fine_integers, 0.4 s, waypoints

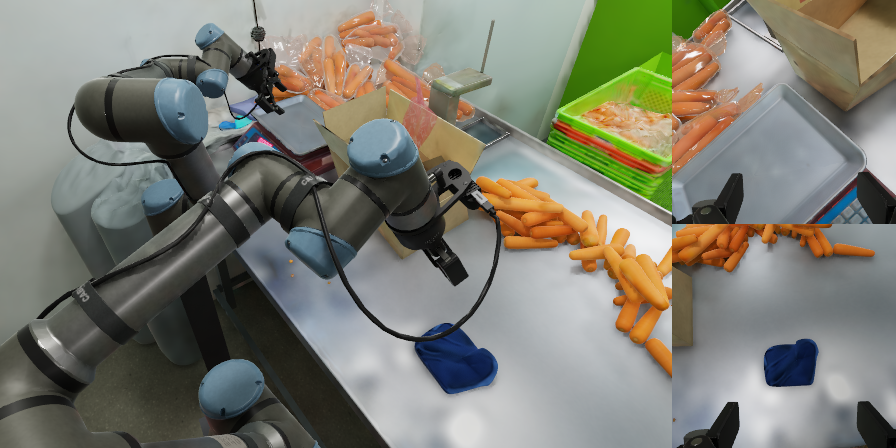R 376 -357 418, 48 1 -88, 0 -100 -2, 88. L 430 503 278, 64 -3 -77, -45 -82 -35, 88. Camera -12 -742 991, 33 65 -69, 89 -45 0
37574,-35699,41788,-30300,108,-7699,8760,43036,50346,27788,-26651,8461,-9856,8760

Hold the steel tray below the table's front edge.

37574,-35699,41789,-30300,108,-7699,8760,40565,57001,19041,-21608,12821,-9567,8760
